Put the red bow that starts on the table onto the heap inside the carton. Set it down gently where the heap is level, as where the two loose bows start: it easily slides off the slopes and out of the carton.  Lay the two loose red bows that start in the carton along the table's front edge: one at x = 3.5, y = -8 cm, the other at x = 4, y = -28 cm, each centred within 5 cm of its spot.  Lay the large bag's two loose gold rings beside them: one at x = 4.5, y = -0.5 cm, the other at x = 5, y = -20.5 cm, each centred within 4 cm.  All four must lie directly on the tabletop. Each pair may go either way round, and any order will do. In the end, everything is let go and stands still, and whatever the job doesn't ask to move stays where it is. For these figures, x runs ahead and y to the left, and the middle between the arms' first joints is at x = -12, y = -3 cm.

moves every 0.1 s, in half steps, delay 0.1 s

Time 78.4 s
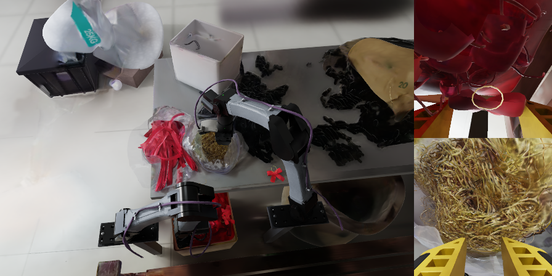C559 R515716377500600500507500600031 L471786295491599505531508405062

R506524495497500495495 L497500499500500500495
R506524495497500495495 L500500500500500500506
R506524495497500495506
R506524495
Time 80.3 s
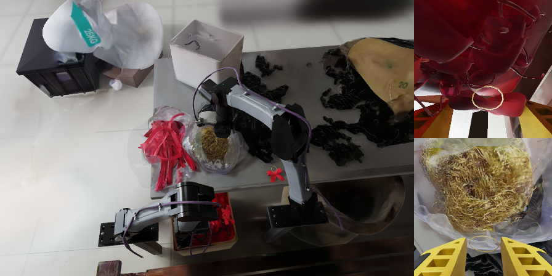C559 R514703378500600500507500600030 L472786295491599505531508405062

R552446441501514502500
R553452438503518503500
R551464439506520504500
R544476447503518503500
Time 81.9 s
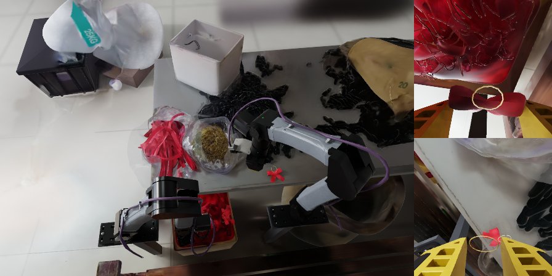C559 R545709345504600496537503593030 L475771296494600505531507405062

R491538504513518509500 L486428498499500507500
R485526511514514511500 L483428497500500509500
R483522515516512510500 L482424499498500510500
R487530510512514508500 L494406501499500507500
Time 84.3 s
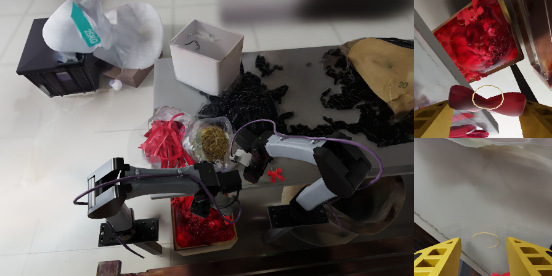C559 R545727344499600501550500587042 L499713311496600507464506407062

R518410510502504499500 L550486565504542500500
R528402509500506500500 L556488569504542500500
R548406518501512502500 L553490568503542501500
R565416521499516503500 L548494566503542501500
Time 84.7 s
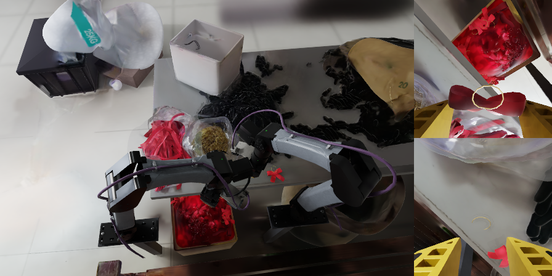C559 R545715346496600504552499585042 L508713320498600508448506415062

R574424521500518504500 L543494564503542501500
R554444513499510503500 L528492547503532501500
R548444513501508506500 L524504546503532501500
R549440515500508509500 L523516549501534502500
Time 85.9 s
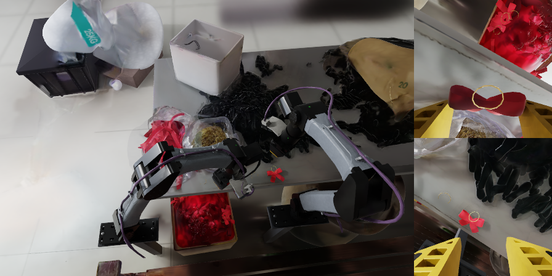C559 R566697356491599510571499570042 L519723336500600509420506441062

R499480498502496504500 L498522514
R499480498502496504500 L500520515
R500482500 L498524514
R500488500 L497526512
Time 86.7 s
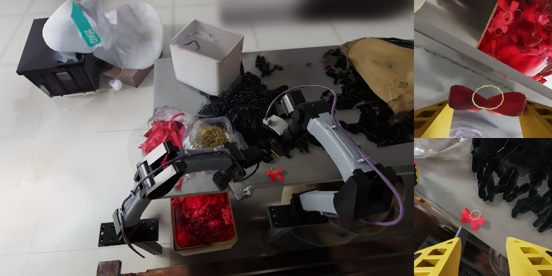C559 R566694356488599510570501572042 L520728336501600510419506442062

L495508513500500500522
L494506511500500500522
L494506511500500500514
L496506511
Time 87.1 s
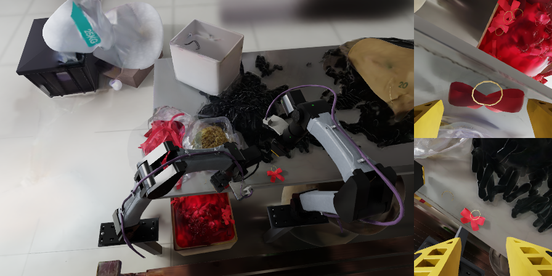C559 R566694356488599510570501572042 L520729337501600510419506441083

L498504505
hold
hold
hold
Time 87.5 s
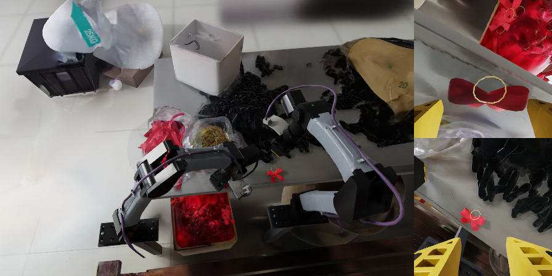C559 R566694356488599510570501572042 L519729338501600510419507442083

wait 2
L500482500
L500466500
L500444500
L500422500
L494396501496492495500
L481380498490486492500
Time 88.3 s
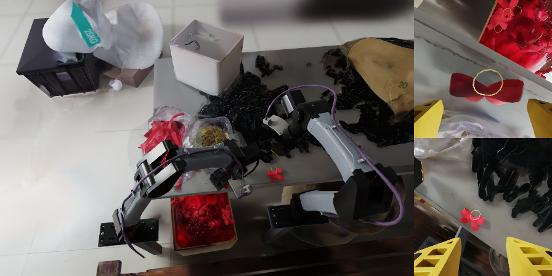C559 R566694356488599510570501572042 L519726338499600509419505441083

L464370493482476489500
L457360487475468483500
L461372483475466483500
L468388477475470485500
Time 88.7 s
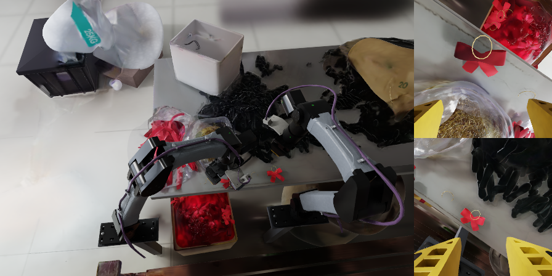C559 R566694356488599510570501572042 L513712340502600500426502432083

L480418476482478489500
L489438476488486492500
L497446479494490492500
L501448484498492490500
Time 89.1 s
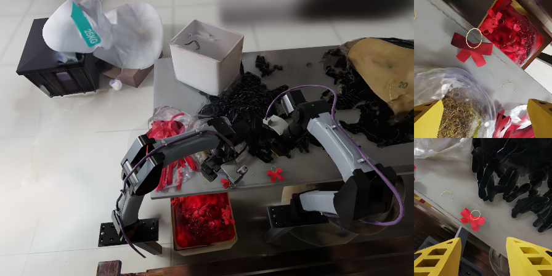C559 R566694356488599510570501572042 L510709338503600494431497428083

L503448488499494489500
L504448489499494489500
L505452491500494491500
L504468494501496493500
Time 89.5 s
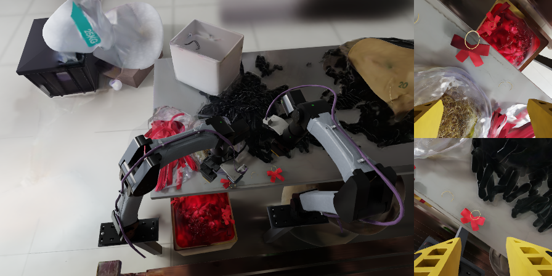C559 R566694356488599510570501572042 L511703337506600494432500426083

L500488496
L498504496
L499508498
L500508500
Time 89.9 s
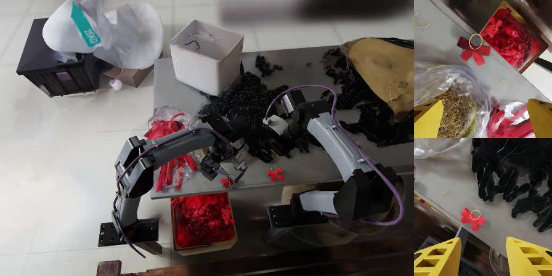C559 R566694356488599511570501572042 L511701337508599494434501425083

L500508500
L500508500
L500508500
L500508500
L501508502
L501508502
L499508503
L501508502
L500508500
L500508500
L501508502
L501508502
L501506502
L501506502
L501506502
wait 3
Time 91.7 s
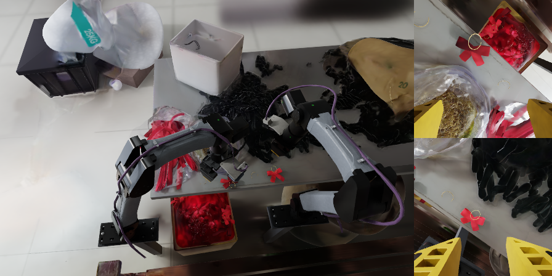C559 R566694356488599511570501572042 L511702337508599493434500425083

hold
hold
hold
hold
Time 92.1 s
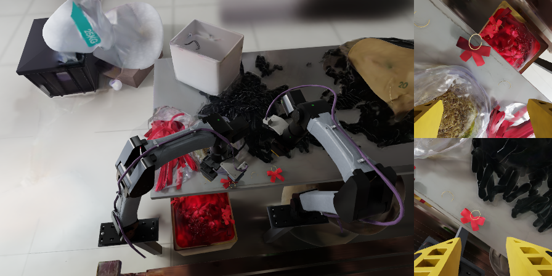C559 R566694356488599511570501572042 L511702337508599494434500425083

hold
hold
hold
hold
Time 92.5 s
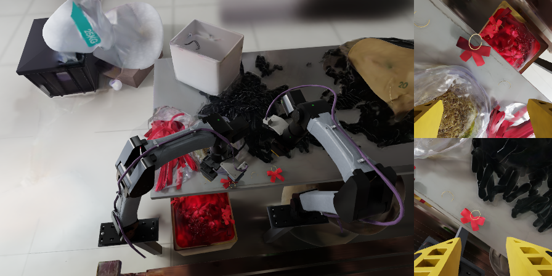C559 R566694356488599511570501572042 L511702337508599494434500425083

done
